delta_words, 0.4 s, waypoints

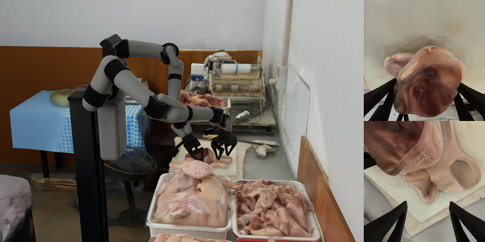R 188 796 1720, -4 100 6, 72 -1 69, 62. L 77 820 1757, 43 90 13, -28 -1 96, 79. Camera 861, 0 34 94, 100 0 0

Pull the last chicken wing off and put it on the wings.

R left 4 down 41 away 2 tipaway 0 open 1 L right 0 close 41
